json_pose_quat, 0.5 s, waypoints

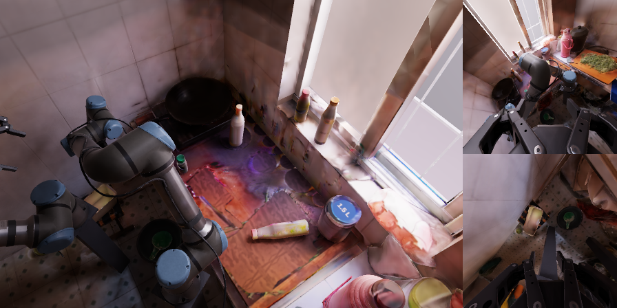R 264 346 69, -30 10 -95, 25 -95 -18, 50. L -9 91 634, 50 -54 -68, -85 -47 -25, 88. Camera -153 -593 1291, 49 28 -82, 49 -87 0
{"right": {"position": [0.264, 0.346, 0.069], "rotation": [0.069, -0.977, -0.140, 0.145], "gripper": 0.050}, "left": {"position": [-0.009, 0.091, 0.634], "rotation": [0.094, 0.763, -0.508, 0.388], "gripper": 0.088}}

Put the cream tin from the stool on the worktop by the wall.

{"right": {"position": [0.221, 0.421, -0.117], "rotation": [0.068, -0.969, -0.045, 0.235]}}
